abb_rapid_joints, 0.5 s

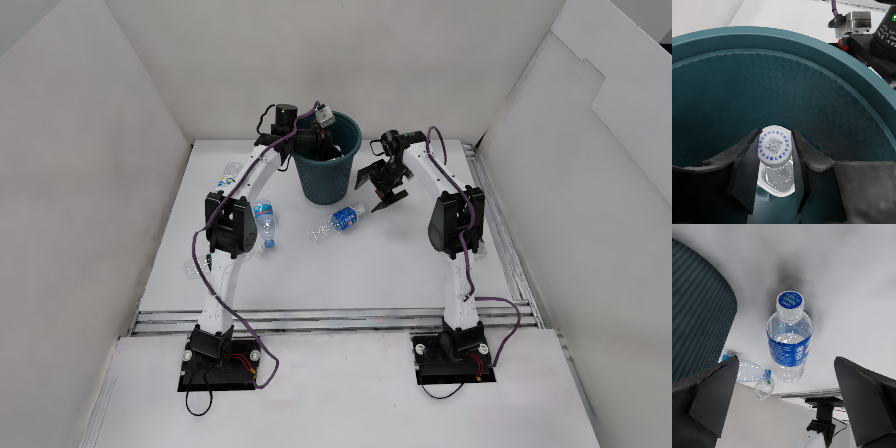R joints 15 133 123 -71 -14 72, 441 -107 105, 9 27 -96, -81 -54 -23, 86. L joints -19 142 136 -21 53 21, 557 -14 201, 26 -93 -28, -96 -27 1, 28. Camera -109 10 854, 52 -2 -86, -2 -100 1
T_ROB_R: MoveAbsJ [15.0,132.7,123.3,-71.2,-13.9,71.9], vmax, fine, tool0;
T_ROB_R: g_MoveTo 86.3;
T_ROB_L: MoveAbsJ [-18.9,141.8,135.7,-20.7,53.2,21.4], vmax, fine, tool0;
T_ROB_L: g_MoveTo 28.5;

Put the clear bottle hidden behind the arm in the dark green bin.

T_ROB_R: MoveAbsJ [15.5,134.7,119.1,-63.8,-13.9,71.8], vmax, fine, tool0;
T_ROB_R: g_MoveTo 72.7;
T_ROB_L: g_MoveTo 52.2;
